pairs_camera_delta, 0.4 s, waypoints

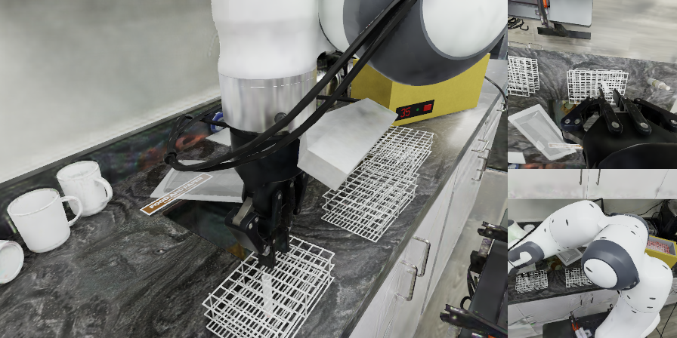R 24 97 416, 7 87 49, -57 44 -70, 27. Camera 414, -7 -87 -49

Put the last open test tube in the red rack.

position x=-10 y=+17 z=+8 rotation rx=+0.2 ry=+1.2 rz=+0.9 grip=-1
